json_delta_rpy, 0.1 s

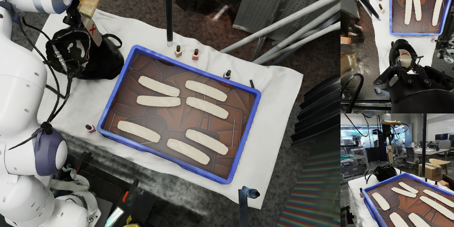R 645 140 361, 0 1 -100, -100 3 0, 41. Camera 229 -324 1272, 21 7 -97, 33 -95 0

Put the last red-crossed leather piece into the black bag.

{"arm": {"position": {"x": -1.4, "y": 12.3, "z": -0.3}, "grip": 0.29}}
